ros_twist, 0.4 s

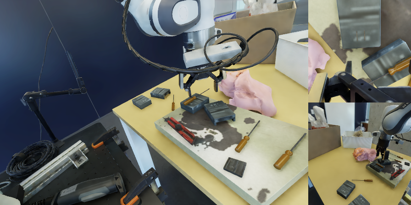R 655 -33 101, 2 1 -100, -84 55 -1, 87. Camera 294 -361 377, 39 78 -49, 81 -55 -22

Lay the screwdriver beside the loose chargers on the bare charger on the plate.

twist: {linear: {x: -0.013, y: 0.143, z: -0.001}, angular: {x: -0.01, y: 0.00, z: -0.14}}
gripper: {position: 0.087}
